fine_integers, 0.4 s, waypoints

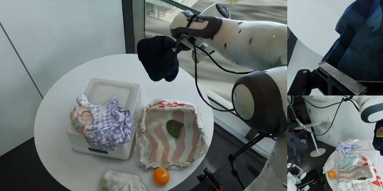R 692 -180 335, 52 19 -83, -34 94 0, 88. Camera 60 336 969, 56 -33 -76, -51 -86 0
69210,-18000,33473,-4389,25174,1343,8800

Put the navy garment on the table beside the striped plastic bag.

77030,-19618,31756,-7237,23667,2617,8800
